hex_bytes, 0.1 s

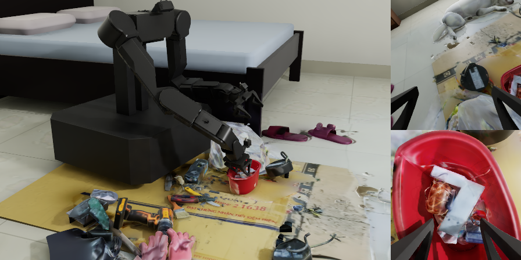R 203 824 1730, 36 89 28, 71 -7 -70, 62. L 275 613 1940, 76 40 -51, -64 32 -70, 99. Camera 898, 0 34 94, 100 0 0

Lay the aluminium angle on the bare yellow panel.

8008008138008008005E580080080080080080001C
